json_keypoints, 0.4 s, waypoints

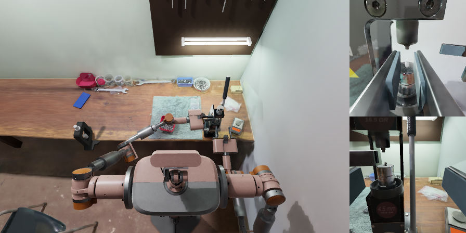R 392 -312 214, 100 0 9, 0 -100 0, 78. L 466 -253 228, 9 -100 0, -100 -9 0, 13. Camera -121 3 1301, 49 0 -87, -1 -100 0
{"right": {"points": [273.0, -312.0, 202.4, 392.6, -263.5, 213.8, 392.3, -361.5, 213.5]}, "left": {"points": [456.0, -133.2, 227.3, 450.2, -254.2, 227.6, 482.8, -251.4, 227.6]}}

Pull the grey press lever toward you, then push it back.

{"right": {"points": [273.0, -312.0, 202.5, 392.7, -263.6, 213.9, 392.3, -361.6, 213.6]}, "left": {"points": [454.8, -118.5, 241.7, 449.3, -239.5, 242.0, 481.4, -236.6, 242.1]}}
